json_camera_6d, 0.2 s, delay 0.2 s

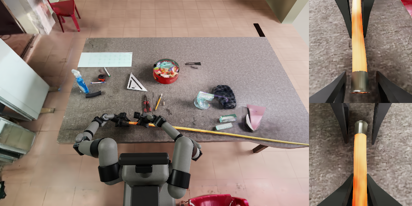R -127 155 1347, -71 34 62, 7 -84 54, 17. L -200 158 1360, 82 39 42, -13 84 -52, 41. Camera 1256, 1 -53 -84
{"right": {"position": [-0.127, 0.155, 1.347], "rotation": [-0.700, -0.430, -0.570, 0.072, -0.837, 0.542], "gripper": 0.017}, "left": {"position": [-0.200, 0.158, 1.360], "rotation": [0.553, -0.376, -0.743, -0.133, 0.841, -0.524], "gripper": 0.041}}

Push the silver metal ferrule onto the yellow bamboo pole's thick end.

{"right": {"position": [-0.124, 0.157, 1.349], "rotation": [-0.700, -0.427, -0.572, 0.063, -0.835, 0.547], "gripper": 0.000}, "left": {"position": [-0.200, 0.157, 1.357], "rotation": [0.548, -0.377, -0.746, -0.131, 0.842, -0.522], "gripper": 0.042}}
